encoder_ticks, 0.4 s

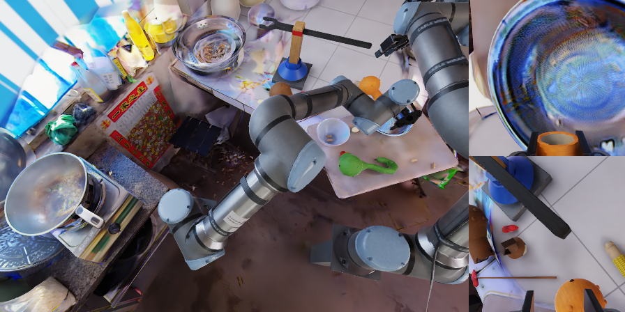R joints -88 -114 -77 -73 116 -28, 683 -308 273, 9 44 -89, 52 -78 -34, 47. L joints -135 -143 -63 -35 100 98, 580 -396 91, 46 -22 -86, -52 72 -46, 35. Camera -108 3 973, 38 19 -91, 21 -97 -11
1043,756,1174,1214,3369,1728,47,511,423,1334,1648,3182,3162,35

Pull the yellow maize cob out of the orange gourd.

1043,756,1174,1214,3369,1728,46,430,336,1403,1668,3477,3241,0
